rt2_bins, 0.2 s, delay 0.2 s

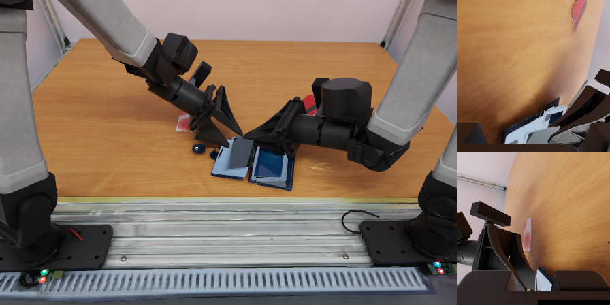R 218 -34 44, 59 74 -34, 1 -42 -91, 9. L 224 4 38, -9 -81 -58, 1 -58 82, 41. Camera -196 31 425, 70 -3 -71, -3 -100 2

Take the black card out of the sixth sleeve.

0 128 128 128 128 128 128 221 127 127 128 128 128 128 116
